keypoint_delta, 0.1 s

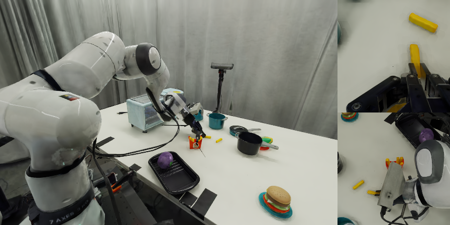R 214 498 855, 67 71 -23, -32 0 -95, 12. Camera 513, 0 37 93, 100 1 0

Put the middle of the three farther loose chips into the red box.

R503468492482513494490513516
